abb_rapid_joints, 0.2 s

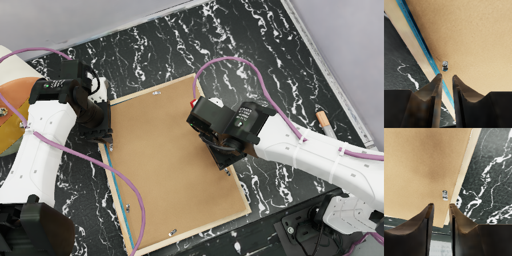R joints 37 95 70 -59 -1 29, 225 -115 85, 10 8 -99, 15 -99 -6, 20. L joints -19 132 115 -70 4 -4, 399 155 53, 4 -9 -99, -25 -97 8, 13. Camera 142 2 757, 27 -10 -96, -35 -94 0
T_ROB_R: MoveAbsJ [37.4,95.0,70.1,-58.6,-1.1,28.6], vmax, fine, tool0;
T_ROB_R: g_MoveTo 20.1;
T_ROB_L: MoveAbsJ [-18.7,132.0,115.2,-69.9,3.5,-4.4], vmax, fine, tool0;
T_ROB_L: g_MoveTo 13.4;

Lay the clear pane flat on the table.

T_ROB_R: MoveAbsJ [28.1,85.1,62.8,-49.3,-12.6,23.1], vmax, fine, tool0;
T_ROB_R: g_MoveTo 29.0;
T_ROB_L: MoveAbsJ [-23.2,126.3,112.0,-68.4,1.7,-14.5], vmax, fine, tool0;
T_ROB_L: g_MoveTo 13.0;
